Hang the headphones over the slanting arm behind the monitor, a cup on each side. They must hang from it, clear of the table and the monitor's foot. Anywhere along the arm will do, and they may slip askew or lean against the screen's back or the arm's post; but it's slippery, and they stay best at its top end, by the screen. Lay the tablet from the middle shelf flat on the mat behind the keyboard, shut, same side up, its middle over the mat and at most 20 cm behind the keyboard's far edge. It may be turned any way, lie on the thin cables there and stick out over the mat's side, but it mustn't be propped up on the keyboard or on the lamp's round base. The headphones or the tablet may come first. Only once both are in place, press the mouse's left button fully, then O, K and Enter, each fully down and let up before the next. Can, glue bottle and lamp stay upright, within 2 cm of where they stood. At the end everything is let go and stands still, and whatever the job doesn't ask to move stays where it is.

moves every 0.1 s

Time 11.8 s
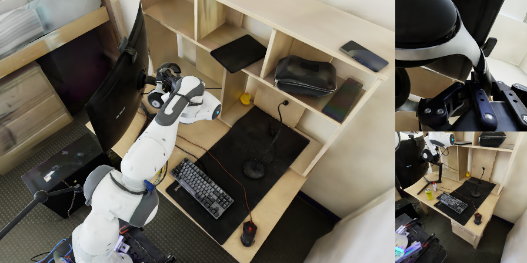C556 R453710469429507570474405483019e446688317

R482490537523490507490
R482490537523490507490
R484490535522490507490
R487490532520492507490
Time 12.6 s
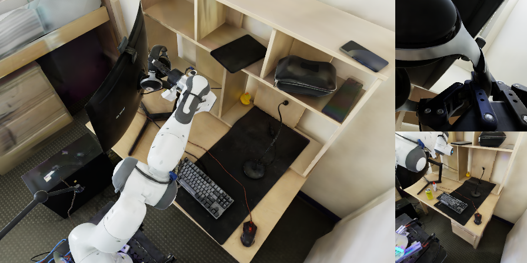C556 R442707484419476554488417446019e456709335

R498493512507497502490
R496495512506497502490
R496497511505497502490
R496498511504496501490
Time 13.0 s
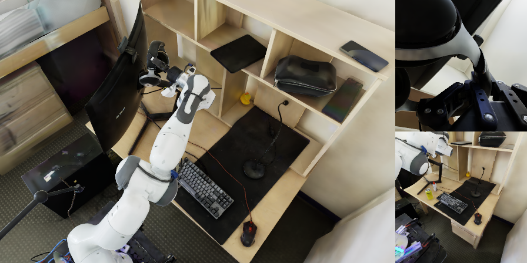C556 R440705486419470550492421439019e456715340

R496499511504496501490
R498499509503497501490
R501500507
R502500504
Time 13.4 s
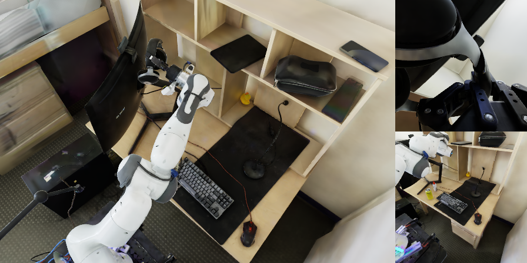C556 R439705488418467546494424435019e455720344

R503499503
R503499502
R502499501
hold
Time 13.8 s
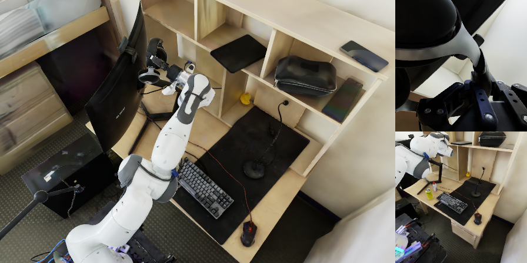C556 R439705488417467546494424435019e455722345

hold
hold
R501501502
R501500501
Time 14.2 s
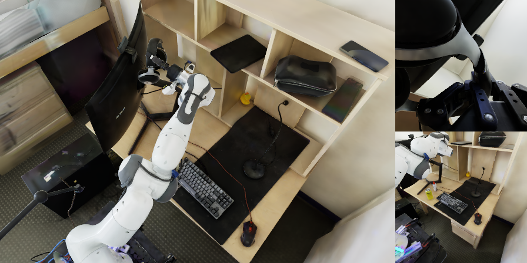C556 R439705489417468546495423436019e455722345

R501500501
hold
hold
hold
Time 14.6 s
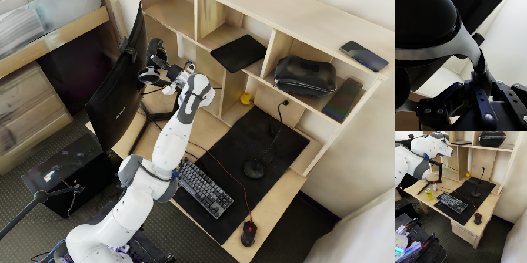C556 R440705489417468546495423436019e455722345

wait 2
R499508500502501500490
R498516500503502500490
R498526500504502500490
R498533499504502501490
R499537499504501501490
